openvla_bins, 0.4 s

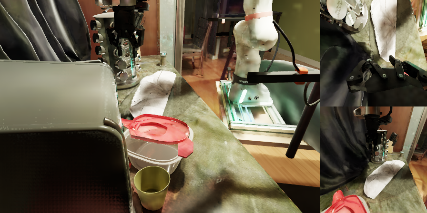R -124 -197 787, 1 86 51, 94 16 -29, 60. Camera 455, -1 -86 -51

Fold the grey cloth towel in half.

128 128 128 128 128 128 175
